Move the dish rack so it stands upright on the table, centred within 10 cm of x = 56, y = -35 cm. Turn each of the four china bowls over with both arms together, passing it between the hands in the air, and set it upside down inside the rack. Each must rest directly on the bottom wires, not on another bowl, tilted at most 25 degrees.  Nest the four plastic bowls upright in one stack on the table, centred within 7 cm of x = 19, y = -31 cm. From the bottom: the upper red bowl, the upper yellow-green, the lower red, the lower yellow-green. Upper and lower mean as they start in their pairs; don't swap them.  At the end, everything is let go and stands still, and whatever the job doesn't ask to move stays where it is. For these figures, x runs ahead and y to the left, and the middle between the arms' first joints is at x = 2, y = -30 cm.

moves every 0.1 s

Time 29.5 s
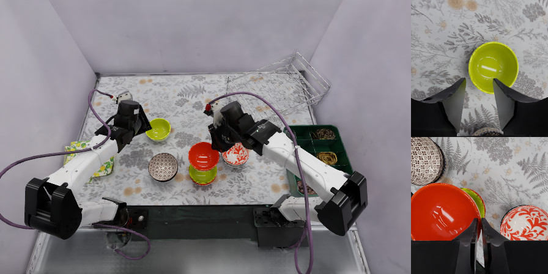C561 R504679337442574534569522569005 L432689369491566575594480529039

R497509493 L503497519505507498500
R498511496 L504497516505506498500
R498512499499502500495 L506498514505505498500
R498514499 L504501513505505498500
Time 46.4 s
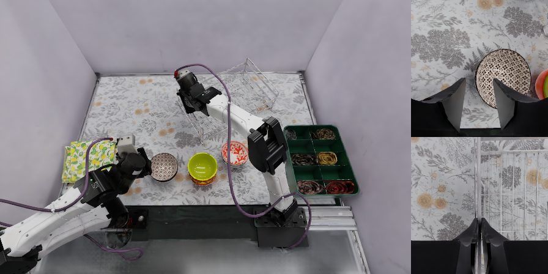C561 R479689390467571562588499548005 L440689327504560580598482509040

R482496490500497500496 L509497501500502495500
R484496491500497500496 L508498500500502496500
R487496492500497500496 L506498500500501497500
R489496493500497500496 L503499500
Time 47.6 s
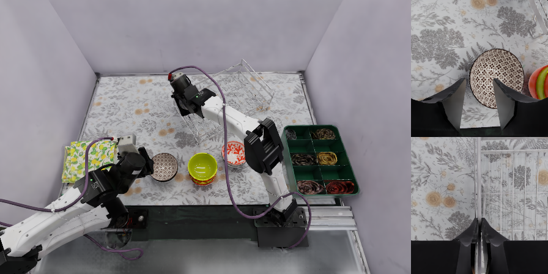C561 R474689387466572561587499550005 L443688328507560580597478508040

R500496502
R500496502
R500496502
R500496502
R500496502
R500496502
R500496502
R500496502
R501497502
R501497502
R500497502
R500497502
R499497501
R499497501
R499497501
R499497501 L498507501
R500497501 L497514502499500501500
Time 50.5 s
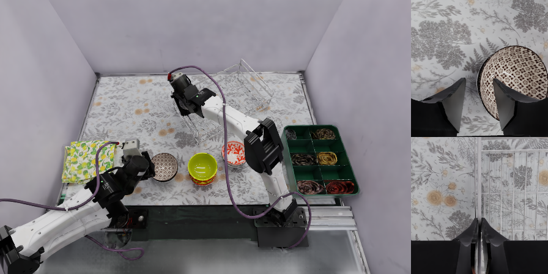C561 R474689387465572560586499551005 L441701329504562578598482510040

R500497501 L503507499
R500498501 L503507498
R500497502 L502508498
R500498501 L502508498
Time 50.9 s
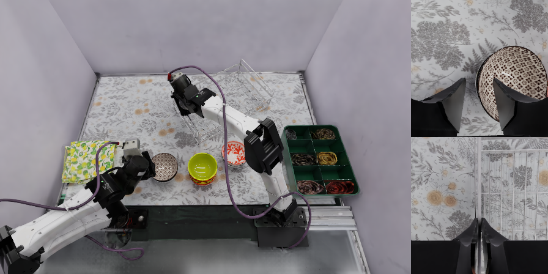C561 R474689387465572560586499551005 L441701329505562578598481509040

R500498501 L502507498
R500498501 L501503499
R500498501 L501501499
R500498501
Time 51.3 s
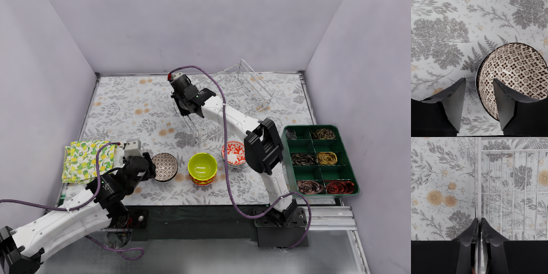C561 R474689387465572560586499551005 L441702329506563578598481508040

R499498501
R499498500
R499498500
R499498501
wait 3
R500499500500500501532 L499500500500499500460
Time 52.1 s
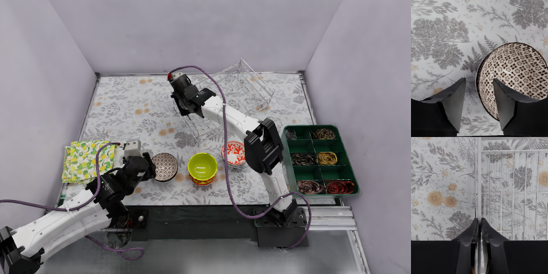C561 R473688387464571560586500551006 L441702328506563578598481508033

R500499500500500501532 L499500500500499500460
R501500498499500500527 L499500500500499500474
R507512493495500496500
R509523491492501493500
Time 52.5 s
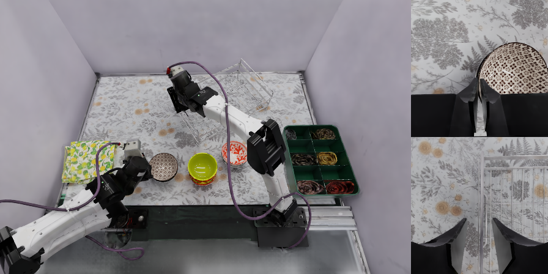C561 R471682389459565564585502552036 L441702329506563578598480508004

R509526491492501493500
R508525492492501493500
R507511494494501494500 L499492500
R505497496495501496500 L499483500
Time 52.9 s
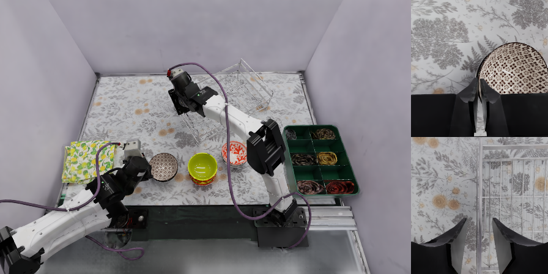C561 R473684387462569561586501552036 L441702328506563578598480508004

R505483496496502504500 L499470501
R508475496496504511500 L500458502
R511479494494507518505 L505450509501499494497
R515477492494509523505 L510448514503499487497
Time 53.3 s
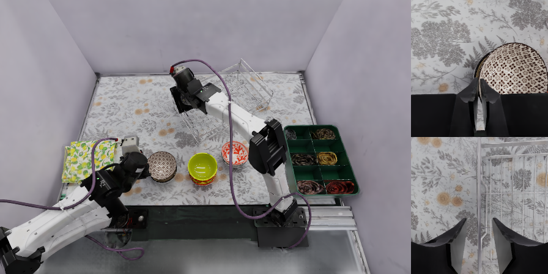C561 R475681386460570559587508549038 L441695328504565576598482510004

R513473492496510528511 L513454519502499480497
R507470494498510531508 L517460520502501476497
R503470496498510533513 L522463521502503473497
R502472497498510533508 L529461525505505471497
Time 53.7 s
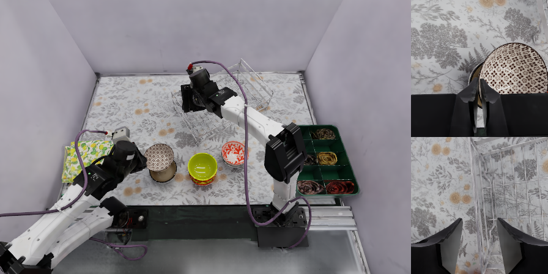C561 R481677383451563560587530539051 L439690332509568573593468519004

R503474498498510534512 L534456529507505468497
R504474497499510534507 L536452533510505467497
R504472497499510534512 L537450536511504466497
R505470497499510534508 L537448537512503465497
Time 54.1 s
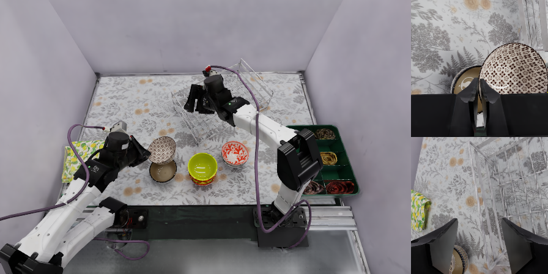C561 R484675381443553563580553528064 L443689338520567571584450523004

R505468497500510534513 L536447537512503465497
R507470497500510534508 L535446538513503465497
R508471496500510534512 L534445538513503465497
R508471496499509534507 L534445537513503465497
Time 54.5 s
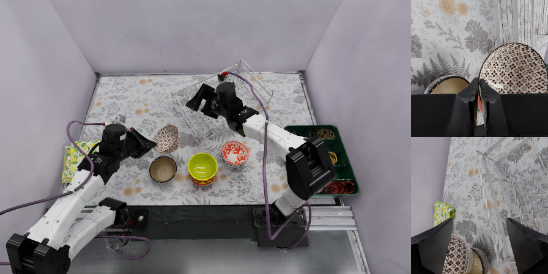C561 R487672379438539568566573517078 L449686346533561572568432526004

R509470496499509534509 L532447536513503466497
R510469496500509534505 L531447535513503466497
R511470494500509534500 L530448534513502466497
R512471494500509534500 L529451532512502467497
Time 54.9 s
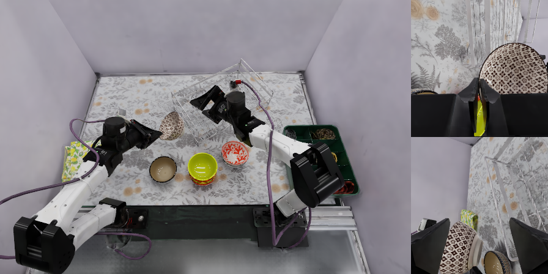C561 R491669377436526572545589508084 L454681355544550575548417527004

R513470494500510534500 L528452530512502467497
R514469495500510534500 L526452529512502467497
R515469495500511533500 L525451529512502468497
R515469495500510531500 L523450526512502470497
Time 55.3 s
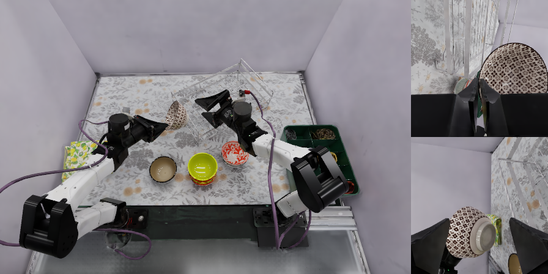C561 R494666374437512577521598501084 L460679363551540576526408530004

R514472496501509526500 L520451521513503474497
R510474496501508523500 L519452516514503477497
R507477497501507520500 L518455511513504480497
R504481496501506518500 L517458509513504482497
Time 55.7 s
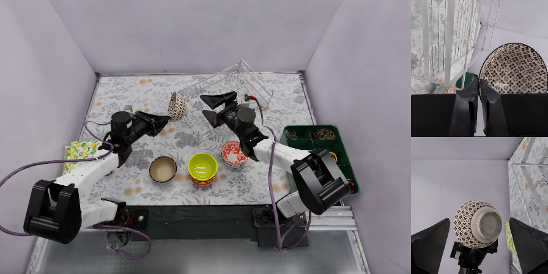C561 R496661374442503581503600499084 L462676369553530579510405529004

R502484495501506516500 L516460507512504484497
R502488495501505514500 L516462504512505486497
R501491497500505513500 L516464502512505486497
R499493498500505514500 L517466500512504486497
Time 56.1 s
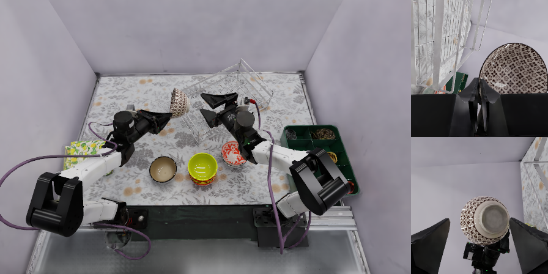C561 R495657373445496583492600499084 L464674371555524580501404529004

R498496499499505513500 L516468499511504487497
R499501499499504510500 L513468499511504490497
R501504500499503506500 L508466500512503492497
R503504500499502504500 L506466501512503493497
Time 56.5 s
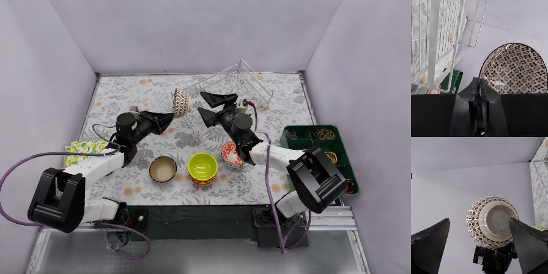C561 R494656373448492585485599500084 L467674371557522579496404529004

R502505499499501503500 L506468500512503494497
R502506499 L506470500511503495497
R502506499 L505472500511503495497
R501506499 L505476499509503496497
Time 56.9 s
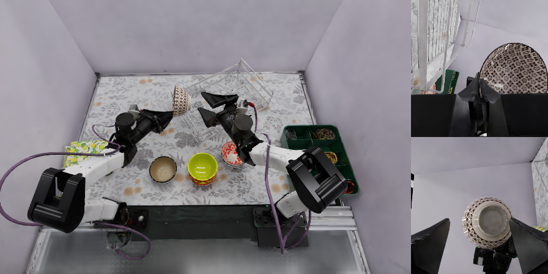C561 R495656373448492585483599499084 L467671371558516580494403525004

R500504500 L504480499508503497497
L503486499505502498497
L502490500503501499497
L501494500
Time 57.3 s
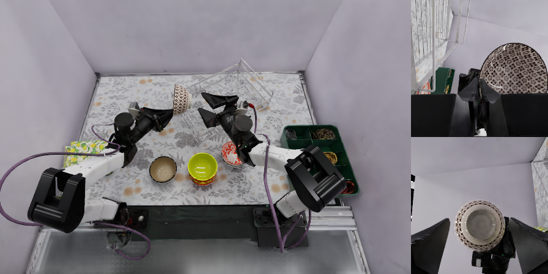C561 R495657373449491585482598499084 L468667371560511579492402520004

L500496501
L500496501
L499496501
L499496501
L499497501
L499498501
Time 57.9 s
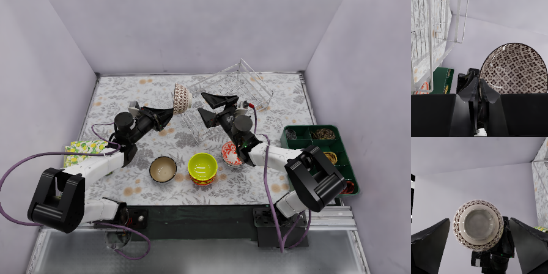C561 R495657373448491585482598499084 L469666371560510579492402519004

hold
hold
L499503501
L499503501
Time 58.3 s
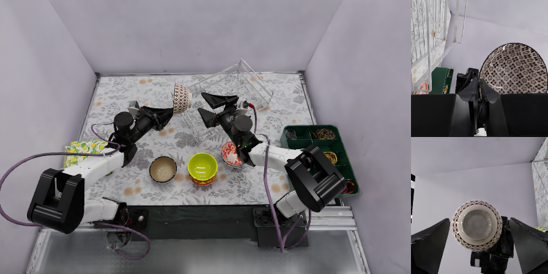C561 R495657373448491585482598499084 L469666371560510579492402519004

L499503501
L499502501
hold
hold
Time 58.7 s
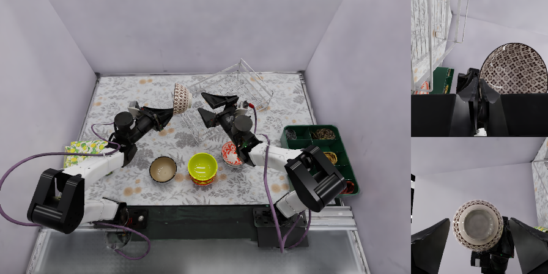C561 R495657373448491585482598499084 L469666371560511579492402520004

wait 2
R494498500500500501500
R488495499500500502500
R489494500
R489491502501500504500
R491486505502501505500
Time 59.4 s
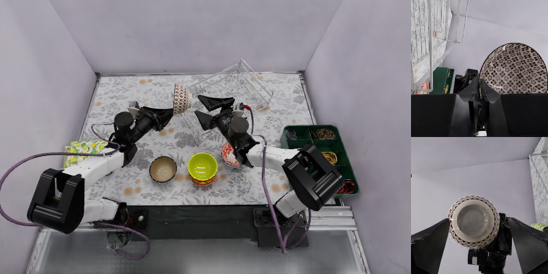C561 R491658372447493585483598497084 L469666371560511579492402520004

R492485505502501505500
R492484504502501505500
R493482504503501506500
R493482504503501506500
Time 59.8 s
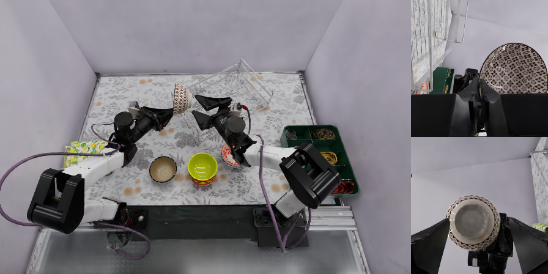C561 R489658372447493585482598496084 L469666371560511579492402520004

R492484504503501505500
R492483504503501505500
R492481504503501505500
R495482504503501505500
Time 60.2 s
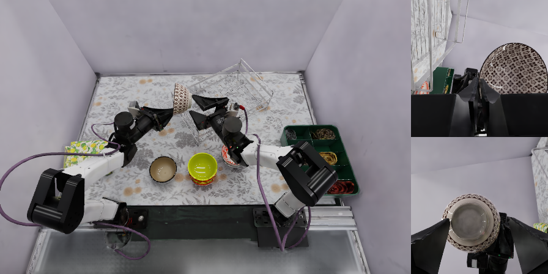C561 R486658372447493584481598496084 L469666371560511579492402520004

R497483503503501504500
R499485504503501504500
R499486504503501504500
R499486503503501504500
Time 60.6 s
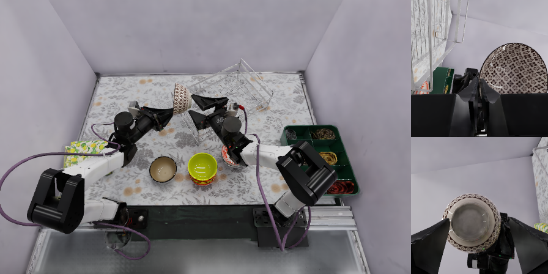C561 R486658372447493585481598496084 L469666371560511579492402520004

R499485503503501504500
R500484502503501504500
R500488501502501503500
R501494501
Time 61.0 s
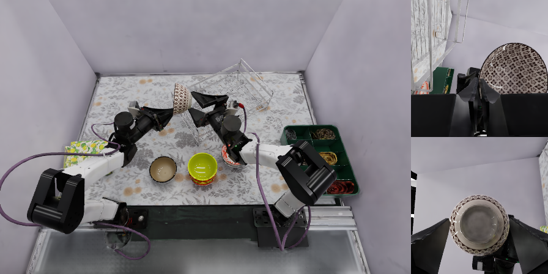C561 R486655373448489585478598499084 L469666371560511579492402520004

hold
hold
hold
R500500500500500500460
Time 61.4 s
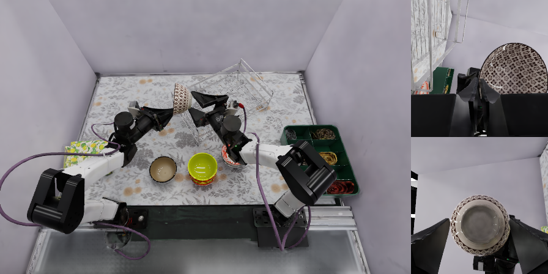C561 R486654373448489585478597499080 L469666371560511579492402520004

R500500500500500500460
R500500500500500500460
R500499500500500500460
R500499500500500500460
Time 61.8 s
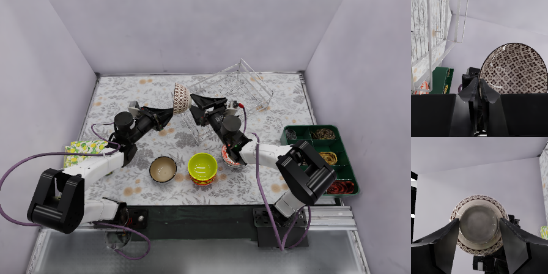C561 R486655373448489585478597499057 L469666371560511579492402520004

R500499500500500500460
R501499500
hold
R502500500
R503500500
R503500500
R502500499
hold
hold
R502500499
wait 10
